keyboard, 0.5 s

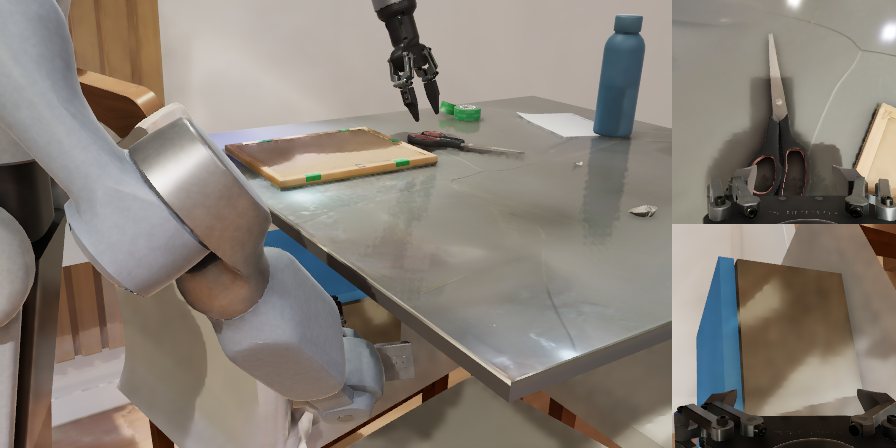R -10 555 925, -6 40 92, 8 92 -39, 102. L 158 263 1204, 30 93 -21, -59 0 -81, 69. Camera 319, 0 36 93, 100 0 0

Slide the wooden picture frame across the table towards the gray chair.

R> x1 L> a29 w7 e3 z8
